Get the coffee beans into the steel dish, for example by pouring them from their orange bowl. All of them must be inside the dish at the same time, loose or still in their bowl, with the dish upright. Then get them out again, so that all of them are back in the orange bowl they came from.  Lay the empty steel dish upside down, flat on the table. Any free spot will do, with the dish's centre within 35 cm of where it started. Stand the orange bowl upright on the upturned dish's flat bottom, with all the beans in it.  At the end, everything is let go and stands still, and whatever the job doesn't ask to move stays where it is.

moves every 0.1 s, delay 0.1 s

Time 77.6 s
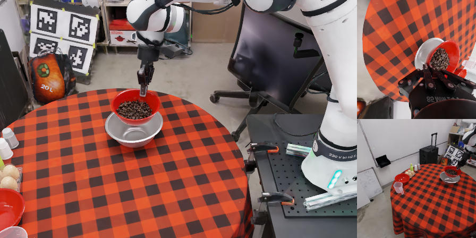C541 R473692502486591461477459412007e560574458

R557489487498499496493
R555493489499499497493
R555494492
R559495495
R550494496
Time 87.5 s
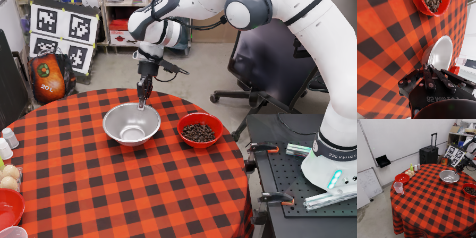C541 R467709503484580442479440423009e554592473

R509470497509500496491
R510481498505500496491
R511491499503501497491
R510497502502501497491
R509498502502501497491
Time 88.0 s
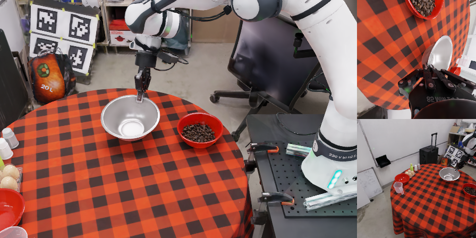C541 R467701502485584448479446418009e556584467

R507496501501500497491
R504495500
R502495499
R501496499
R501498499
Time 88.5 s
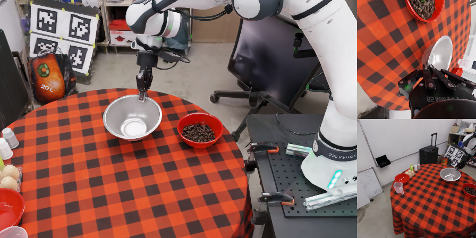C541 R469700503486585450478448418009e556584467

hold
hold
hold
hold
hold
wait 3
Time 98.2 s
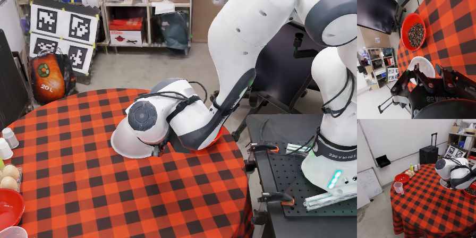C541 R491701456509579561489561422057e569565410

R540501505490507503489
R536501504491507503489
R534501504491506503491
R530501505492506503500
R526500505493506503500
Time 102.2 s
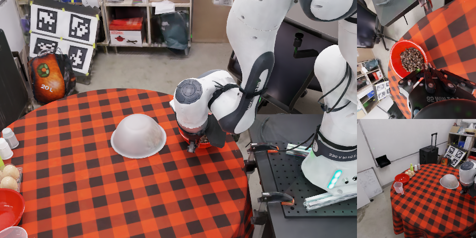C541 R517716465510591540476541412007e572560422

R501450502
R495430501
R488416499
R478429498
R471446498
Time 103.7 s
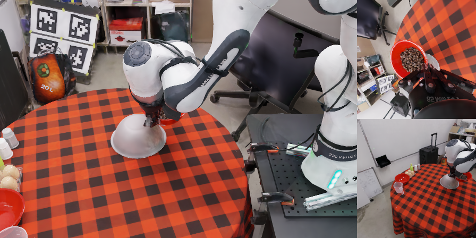C541 R484691465508592539474540412006e573559423

R464503502501499496493
R467503501501500495493
R469502500501500496493
R472501500501499496493
R477501500501499496493
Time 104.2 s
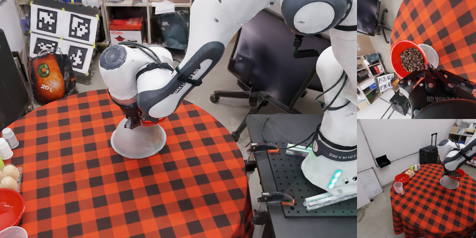C541 R470692465508591540474540412006e563567421

R483500499500499496493
R487499499500499496493
R489498499500499496493
R491497498500500496493
R492497498499500496493
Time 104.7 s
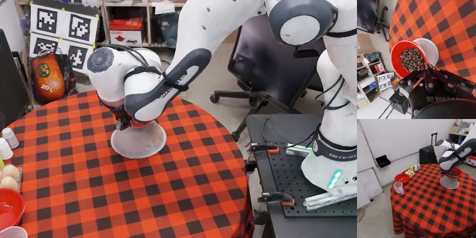C541 R463694466508591540475541412006e558571420

R492498497499500496493
R493498498499499496493
R496497498500499496493
R499497497500499496493
R501497497500499497493
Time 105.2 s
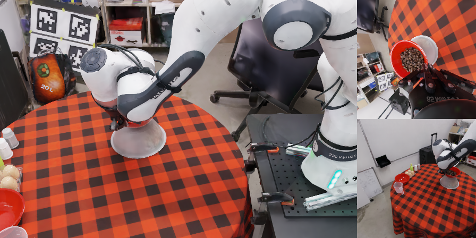C541 R460694466509591540475541412006e556574420

R502496497499499497493
R503496497499499497493
R502496497
R502497498
R501498498
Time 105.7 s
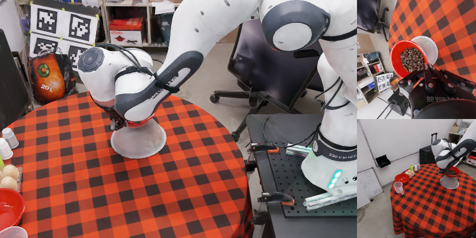C541 R460693465510591540476541412006e556574420

hold
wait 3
R503504500500500499493
R504508500499500499493
R505510500
R505512501498500498493
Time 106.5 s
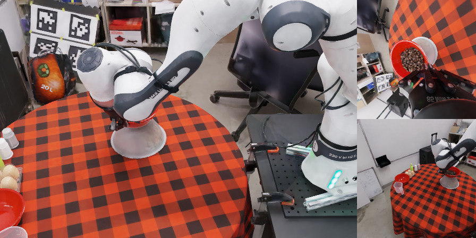C541 R460694465512591539477541412007e555574420

R504511502
R503511502
R502511502
R501511502
R500509501
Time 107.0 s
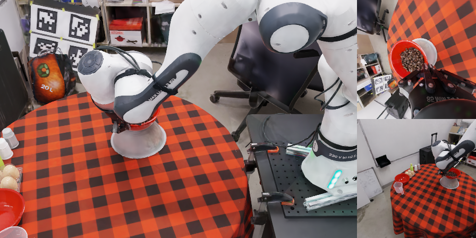C541 R462697465513591538478540411007e554575420

R499507502
R499506502
R499506502
R499506502
R499506502
R499506502
R499506502
R499505501500500501535
R498504501500500501535
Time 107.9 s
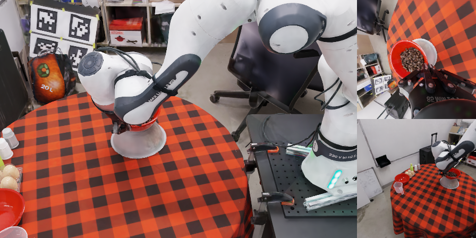C541 R462697465514591538478540411007e554575420

R498498499500500501533
R496490495500500502525
R493471487500500502523
R491454481500500502514
R493437475500500501532
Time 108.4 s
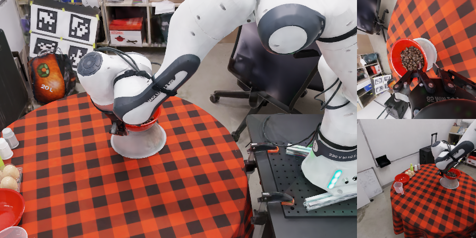C541 R460696464513592538478540411045e554575420

R496426472500501500526
R500431476501501499536
R502441481501501499528
R505462489502501499519
R506478496503501499511
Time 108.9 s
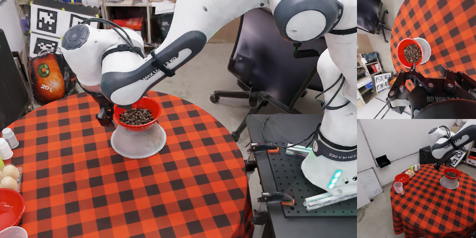C541 R456676455512593536477538410081e560570420

R507488500503500499500
R507492501503500498500
R507492500503501499500
R507492500503501499500
R506492499
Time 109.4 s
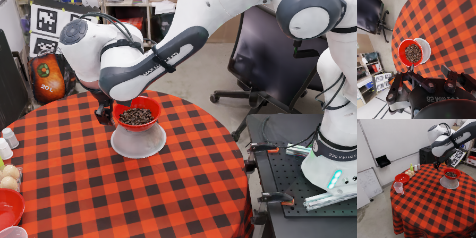C541 R457674455512592536477538410087e561569420

R505493499
R504495499
R503497500
R502500501
R502502501
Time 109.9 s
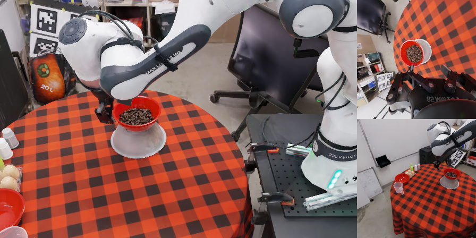C541 R458671455513592538477540411087e562568420

R502502501
R501502501
hold
hold
hold
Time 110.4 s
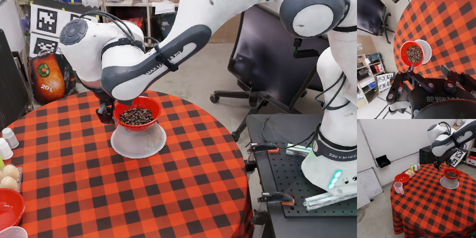C541 R458672455513592538476540411087e562568420

hold
hold
hold
hold
hold
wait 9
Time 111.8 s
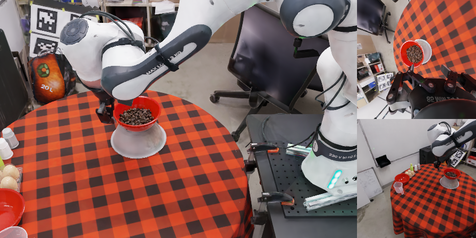C541 R458672455513592538476540411087e562568420

done
